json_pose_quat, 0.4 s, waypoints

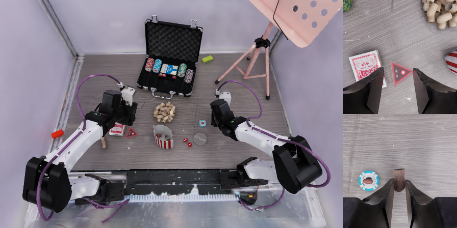R 284 -237 63, 72 -10 -69, -12 -99 1, 18. L 301 163 126, 59 -32 -74, -47 -88 1, 44. Camera -154 18 955, 47 -4 -88, -10 -99 0
{"right": {"position": [0.284, -0.237, 0.063], "rotation": [0.028, 0.917, -0.056, 0.395], "gripper": 0.018}, "left": {"position": [0.301, 0.163, 0.126], "rotation": [0.093, 0.905, -0.223, 0.350], "gripper": 0.044}}

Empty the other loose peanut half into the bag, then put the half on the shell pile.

{"right": {"position": [0.272, -0.214, 0.082], "rotation": [-0.011, 0.909, 0.046, 0.414], "gripper": 0.015}, "left": {"position": [0.266, 0.232, 0.113], "rotation": [0.038, 0.931, -0.100, 0.348]}}
